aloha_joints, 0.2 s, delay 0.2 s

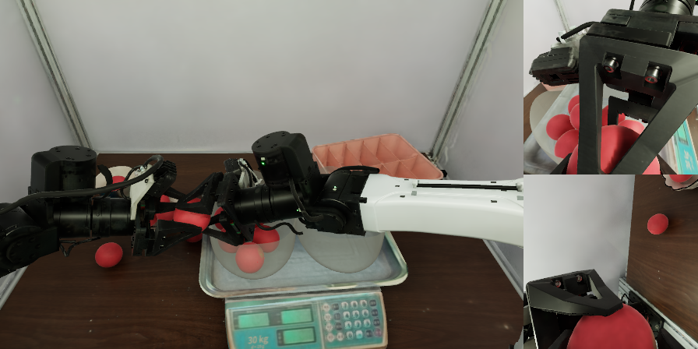R joints 63 106 87 -3 -17 76, 217 121 259, 16 92 -36, 7 -37 -92, 62. L joints -37 58 44 -8 32 20, 214 126 259, 31 -90 -31, -95 -28 -12, 57. Camera -162 14 657, 77 -1 -64, -1 -100 0
[-0.650, 1.017, 0.776, -0.136, 0.557, 0.346, 0.60, 1.093, 1.850, 1.518, -0.054, -0.293, 1.325, 0.65]

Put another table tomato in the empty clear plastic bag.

[-0.650, 1.018, 0.778, -0.138, 0.557, 0.346, 0.57, 1.092, 1.854, 1.518, -0.046, -0.294, 1.326, 0.56]
